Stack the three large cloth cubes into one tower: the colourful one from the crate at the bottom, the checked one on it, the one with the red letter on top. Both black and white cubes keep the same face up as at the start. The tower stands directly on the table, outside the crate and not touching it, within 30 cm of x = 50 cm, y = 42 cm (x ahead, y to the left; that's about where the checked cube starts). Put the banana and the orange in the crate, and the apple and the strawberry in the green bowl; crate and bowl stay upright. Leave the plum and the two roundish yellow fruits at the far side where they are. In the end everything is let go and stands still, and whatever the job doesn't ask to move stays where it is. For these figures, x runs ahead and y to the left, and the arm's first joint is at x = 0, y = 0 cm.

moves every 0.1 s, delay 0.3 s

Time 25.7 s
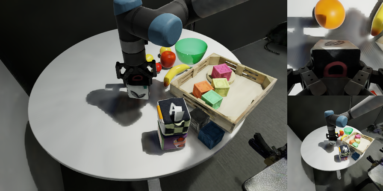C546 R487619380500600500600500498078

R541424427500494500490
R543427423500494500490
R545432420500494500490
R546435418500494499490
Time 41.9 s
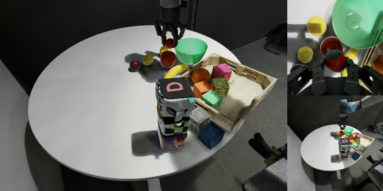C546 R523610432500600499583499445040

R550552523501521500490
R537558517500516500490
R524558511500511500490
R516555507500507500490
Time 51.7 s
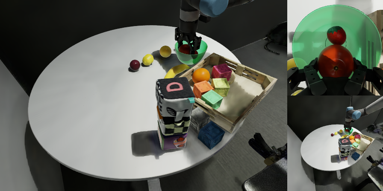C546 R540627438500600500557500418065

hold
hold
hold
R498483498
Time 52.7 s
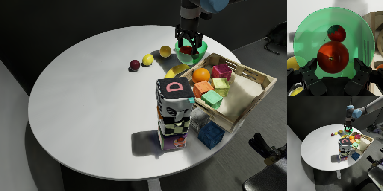C546 R540622436500600499557499418077

R463518449501496500491
R476523466
R485519480
R492512489
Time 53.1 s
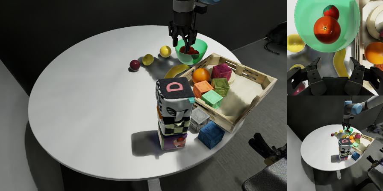C546 R531613423500600499560499420058

R495506494
R497503497
R498502498
R499501498
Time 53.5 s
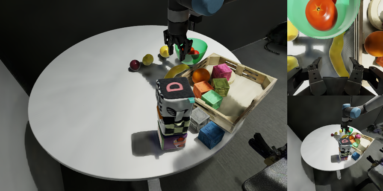C546 R526617417500600500561500421056

hold
hold
hold
hold
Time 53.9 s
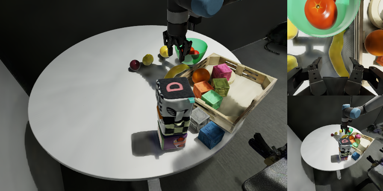C546 R526618417500600500561500421056

hold
R497511499500497501500
R494522498500494501500
R494534498500495500500
R495542498500496500500
R496547498
R498549499
R499538499
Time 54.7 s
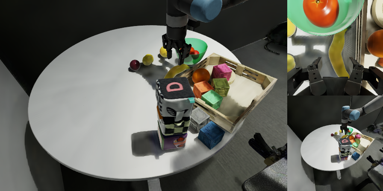C546 R525622416500600500564500423056

R499526500
R500515500
R500508500
R500503500499499500460
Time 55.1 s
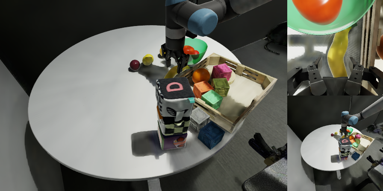C546 R524633416500600500565500424056

R500501500499499500460
R500500500499499500460
hold
R500499501500500500460
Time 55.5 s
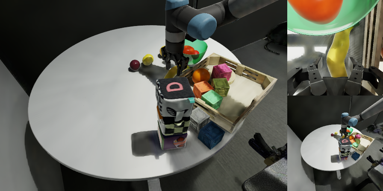C546 R524636416500600500565500424056

R500499501500500500466
R500499501500501500467
R500499501500501500467
R500487501501501500467
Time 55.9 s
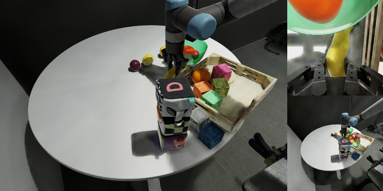C546 R524636416500600499566499424033

R500476501
R500452500
R500431501
R510423494
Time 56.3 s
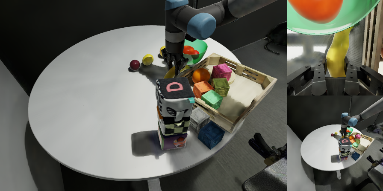C546 R524635416500600499565499424033

R521421488
R541432475
R559444463
R574458453
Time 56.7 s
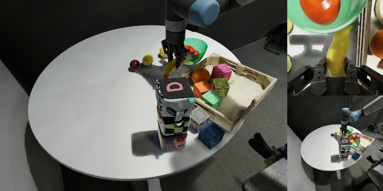C546 R524625416501600499565499424033

R584469447
R589479444
R592485442500501501490
R593492441
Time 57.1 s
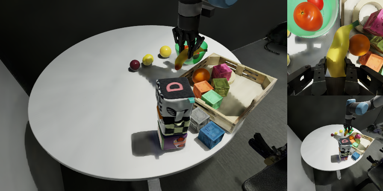C546 R537609408500600500565499424033

R593498440
R589510442
R584521444
R566538456
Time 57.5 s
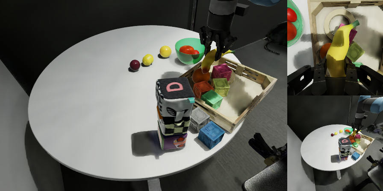C546 R559605395500600499564499423033

R549552467
R530560479
R517564487
R509563492
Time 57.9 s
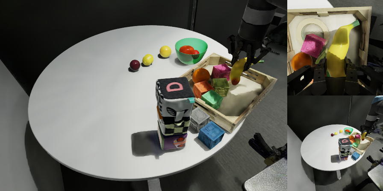C546 R579610382500600499564499423033

R504560495
R502544496
R501529497
R501517497
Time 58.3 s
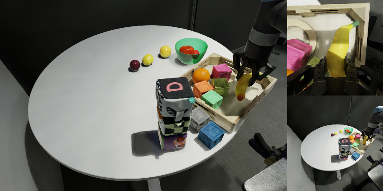C546 R584624379499600500564500423033

R501509497
R501504498500500499514
R501502498500500499513
R500500499500500500513
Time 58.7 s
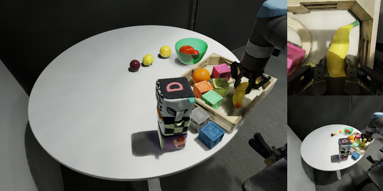C546 R584633378499600500564500423033

R500499499500500500513
R500499499500500500513
R499498500
R499498500
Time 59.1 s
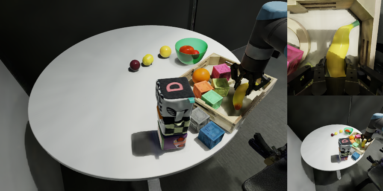C546 R585634378500600500564500423039

R499498501
R500498501
R500498501
R500499501
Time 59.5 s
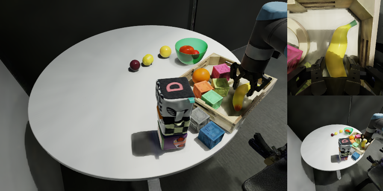C546 R585634378500600499564500423046

R500499501
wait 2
R500490501
R500480501
R500459501
R500442501
R500434500
R500431500
R500444499
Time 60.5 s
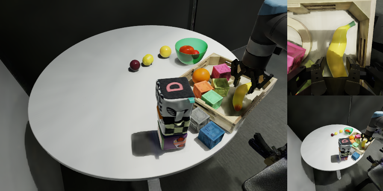C546 R584629378500600500564500423046

R500458499
R500473499
R500485499
R500492500
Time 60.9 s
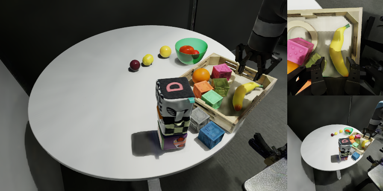C546 R584613378500600500564500423046

R500497500
hold
hold
hold
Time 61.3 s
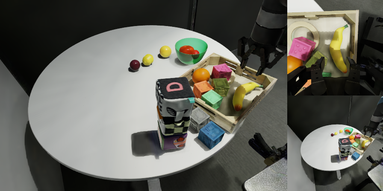C546 R585608378500600500564500423046

hold
hold
hold
hold
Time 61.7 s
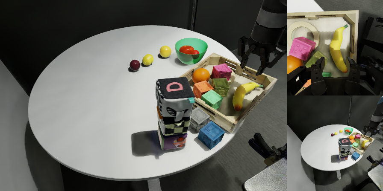C546 R584608378500600500564500423046

hold
hold
hold
hold
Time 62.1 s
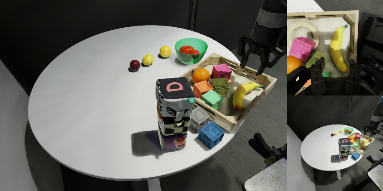C546 R584608378500600500564500423046

hold
hold
hold
hold
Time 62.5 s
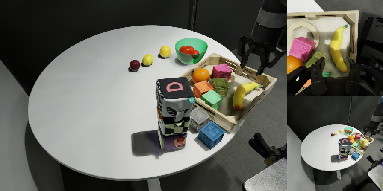C546 R584608378500600500564500423046

done
